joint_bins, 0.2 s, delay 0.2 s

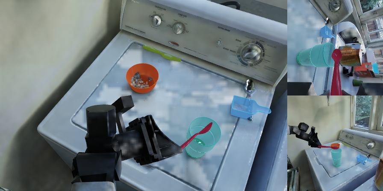R joints 32 85 73 -33 58 -29, 356 41 198, 77 -51 -38, 10 -49 86, 21. Camera 146 -3 756, 47 28 -84, 51 -86 -1

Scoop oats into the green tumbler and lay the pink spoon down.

128 129 128 129 130 129 0
